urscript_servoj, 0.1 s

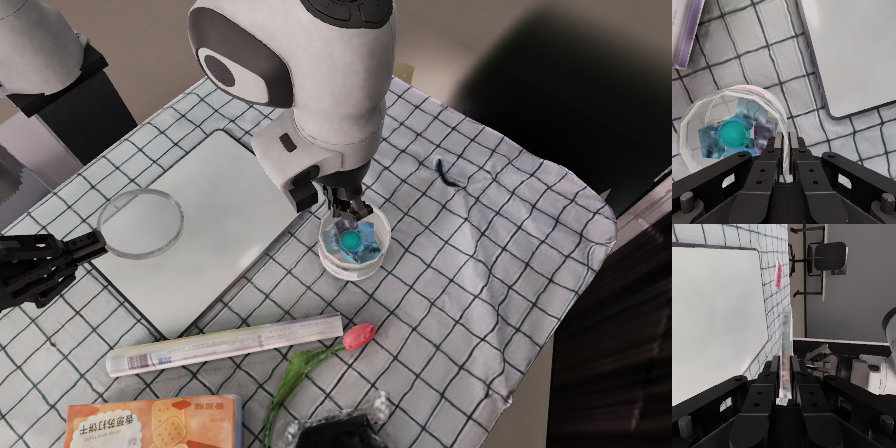R joints 1 24 19 -138 111 120 61, 447 102 132, 18 95 -26, 5 26 96, 9. L joints 0 30 10 -109 -7 138 76, 612 362 87, -3 1 -100, -96 28 3, 5. Camera 808 142 621, -30 33 -90, 75 67 0
servoj([0.0190, 0.4109, 0.3281, -2.4012, 1.9412, 2.1021, 1.0733]) # right
rq_move(229) # right
servoj([-0.0013, 0.5307, 0.1829, -1.9107, -0.1185, 2.4071, 1.3239]) # left
rq_move(240) # left

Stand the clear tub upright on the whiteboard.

rq_move(254) # right
servoj([-0.0223, 0.3747, 0.1888, -2.1499, -0.1080, 2.5081, 1.3194]) # left
rq_move(254) # left
